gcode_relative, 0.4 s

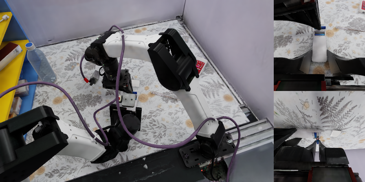R 307 -102 52, -6 -13 -99, 91 -41 -1, 9. L 223 -74 23, 85 -40 -36, -42 -91 0, 54. Camera -137 3 702, 55 -17 -82, -31 -95 0

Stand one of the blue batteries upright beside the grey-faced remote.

T1 G91 G1 X25.4 Y-40.3 Z5.6 A12.5 B-9.1 C-5.0 S0.0
T2 G91 G1 X0.0 Y0.0 Z0.0 A0.0 B0.0 C0.0 S39.6
